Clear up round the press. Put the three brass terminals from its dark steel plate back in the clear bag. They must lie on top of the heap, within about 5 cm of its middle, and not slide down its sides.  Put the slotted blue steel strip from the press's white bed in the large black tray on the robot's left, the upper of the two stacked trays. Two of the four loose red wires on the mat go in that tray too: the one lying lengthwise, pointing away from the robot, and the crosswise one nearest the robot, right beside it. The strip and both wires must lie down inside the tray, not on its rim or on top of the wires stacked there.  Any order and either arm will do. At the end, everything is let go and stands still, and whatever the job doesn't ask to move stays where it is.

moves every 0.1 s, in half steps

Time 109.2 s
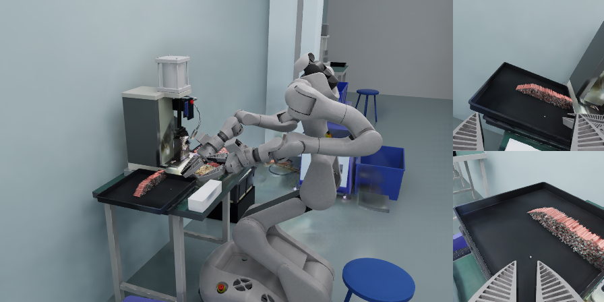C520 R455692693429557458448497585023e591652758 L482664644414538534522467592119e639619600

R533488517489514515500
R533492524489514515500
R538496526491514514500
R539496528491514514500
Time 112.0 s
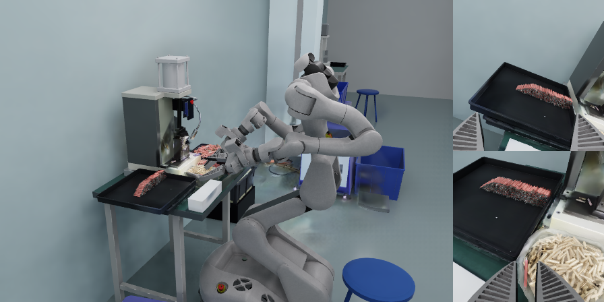C520 R480689710430571493491501600024e602662734 L482664644414538534522467592119e639619600

hold
hold
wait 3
R497502499499500503495
R495506498500500504495
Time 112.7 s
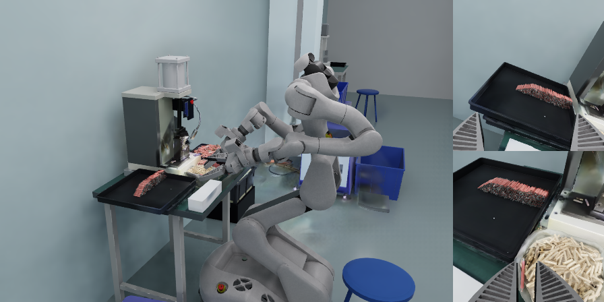C520 R479689711429570494492500600021e603662736 L482664644414538534522467592119e639619600

R497510493500498504495
R498508494500498504495e516494541
R498506494500500504495e518492540
R495506498500500504495
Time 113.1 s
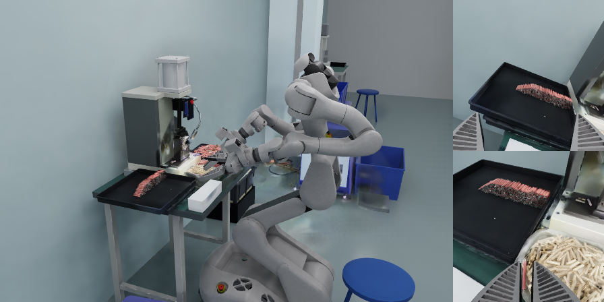C520 R478691711427568494492500600013e606661742 L482664644414538534522467592119e639619600

R494506496500500506500
R496504495
R499506492497498503500
R497508493498498505500
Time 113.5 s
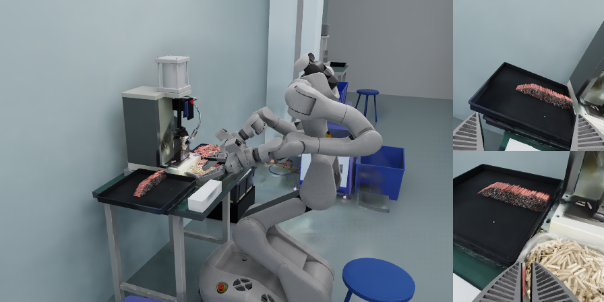C520 R477692711424565493492500600011e609660745 L482664644414538534522467592119e639619600

R500512494500500504500
R499510492500500504500
R499510492
R500512494499498503500
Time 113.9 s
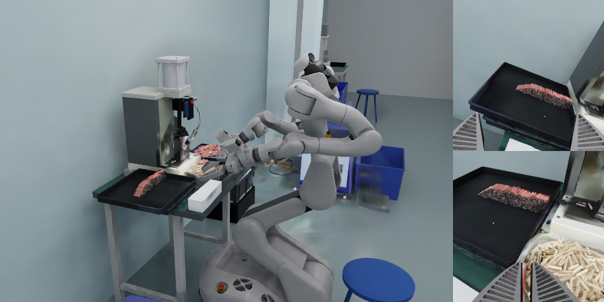C520 R476693710422563494492500600011e612659746 L482664644414538534522467592119e639619600

R500512494
R502512495499500503500e516502492
R502512493e516504487
R503512490
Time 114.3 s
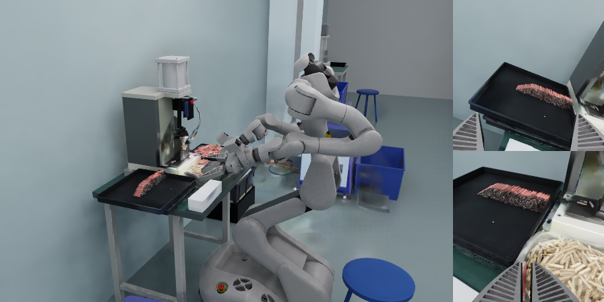C520 R476695710421562494492500600011e614659746 L482664644414538534522467592119e639619600

R502508493
R502506493
R503506492
R504506494
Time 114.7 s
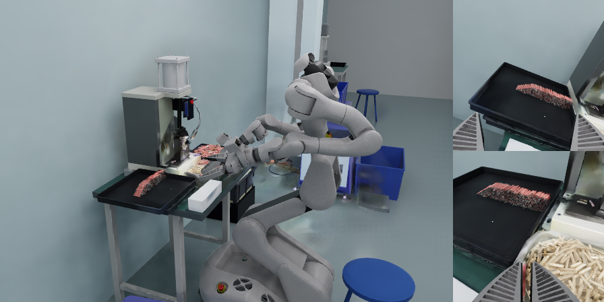C520 R475696710421561494492500600011e614659746 L482664644414538534522467592119e639619600

R504506494
R500500500
hold
hold
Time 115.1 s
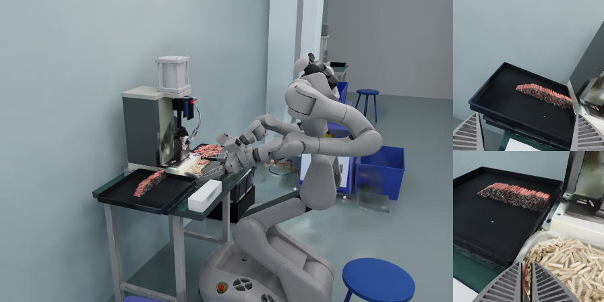C520 R475696711421561494492500600011e614659746 L482664644414538534522467592119e639619600

hold
hold
R501502497
R501502497
R502502499
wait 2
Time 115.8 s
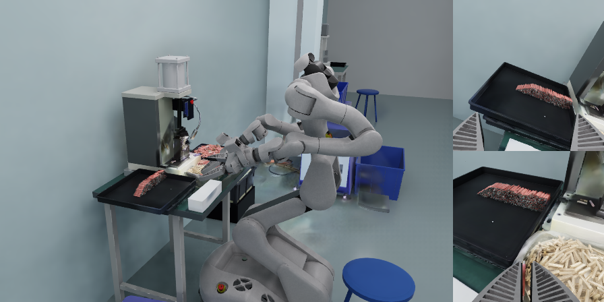C520 R475696711421561493492500600011e614659747 L482664644414538534522467592119e639619600

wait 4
R501502497500502500495
R501504497500502500495
R503504497500500500495
hold
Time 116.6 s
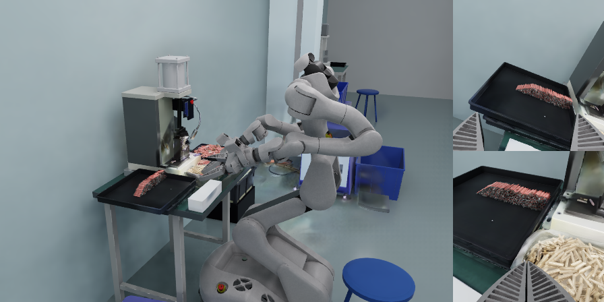C520 R476697711422562494492500600000e614659746 L482664644414538534522467592119e639619600

hold
hold
hold
R502496499
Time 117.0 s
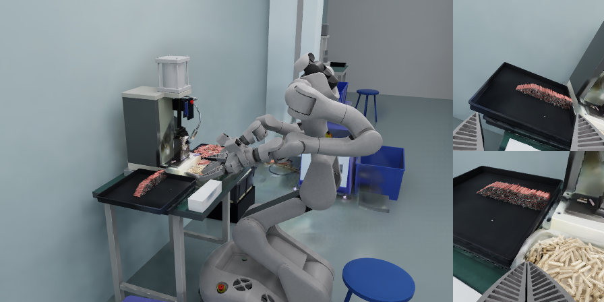C520 R476696710421561494492500600000e615659746 L482664644414538534522467592119e639619600

R502492499
R503492497515498505512
R503492497529494508512
R502492495536492510510
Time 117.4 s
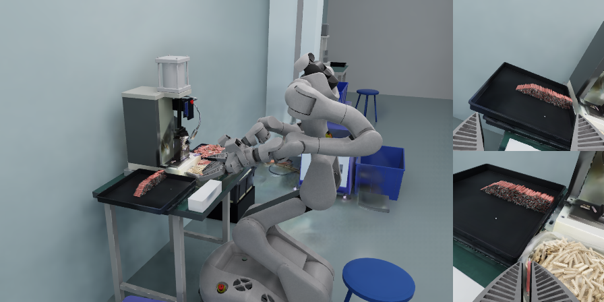C520 R477696708419559499489487599010e615659746 L482664644414538534522467592119e639619600

R498490501539492513500e495502493
R497494499539492513500e498504490
R500500489536492510500
R496500500522496506500
